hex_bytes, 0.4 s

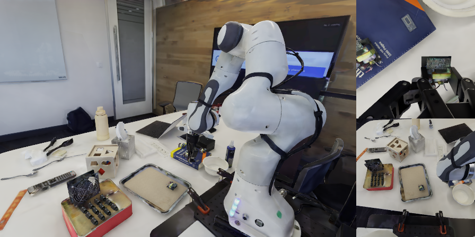R 109 572 882, 1 100 -2, 26 -2 -97, 34. Camera 664, 2 35 94, 100 -6 0

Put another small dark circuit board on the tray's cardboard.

63D99880D8028019ACFFF
